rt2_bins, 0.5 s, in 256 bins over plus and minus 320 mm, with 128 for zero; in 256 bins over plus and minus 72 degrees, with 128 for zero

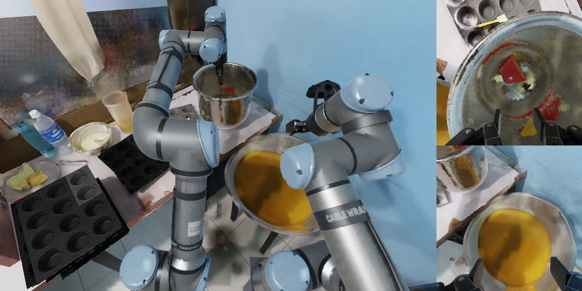R 372 -287 415, 49 -1 -87, -1 -100 1, 88. L 783 6 345, 23 -6 -97, 97 10 22, 47. Camera -106 -22 911, 64 3 -77, 4 -100 0

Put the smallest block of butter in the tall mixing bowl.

0 128 128 128 128 128 128 0 128 128 128 128 128 128 120
